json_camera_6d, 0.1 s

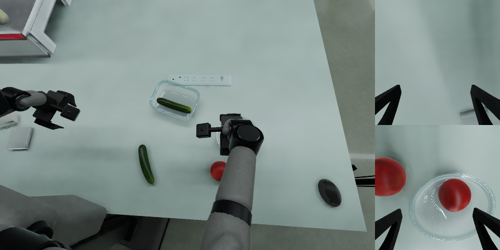R 141 49 645, 5 33 94, 5 -95 32, 89. L -455 -35 695, 6 33 94, -33 89 -30, 89. Base. Camera 758, -6 -33 -94
{"right": {"position": [0.141, 0.049, 0.645], "rotation": [-0.998, -0.029, 0.058, 0.047, -0.945, 0.324], "gripper": 0.089}, "left": {"position": [-0.455, -0.035, 0.695], "rotation": [0.940, 0.297, -0.166, -0.335, 0.895, -0.295], "gripper": 0.089}, "base": [0.000, 0.000, 0.000]}

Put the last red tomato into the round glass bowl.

{"right": {"position": [0.126, 0.096, 0.628], "rotation": [-0.978, 0.209, -0.025, -0.205, -0.919, 0.336], "gripper": 0.090}, "left": {"position": [-0.455, -0.035, 0.695], "rotation": [0.941, 0.297, -0.166, -0.334, 0.895, -0.295], "gripper": 0.089}, "base": [0.000, 0.000, -0.001]}
